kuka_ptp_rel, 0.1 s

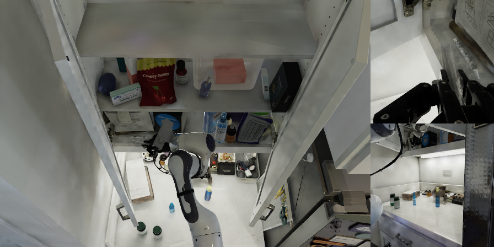R joints 19 9 -18 -67 53 106 116, 665 223 565, 38 76 -52, 89 -45 0, 18. Camera -41 146 1744, 56 -8 -83, -13 -99 1

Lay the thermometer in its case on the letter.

PTP_REL {A1 0.25, A2 -2.58, A3 0.87, A4 -4.19, A5 -0.59, A6 1.88, A7 -0.77}
GRIP(0.0)
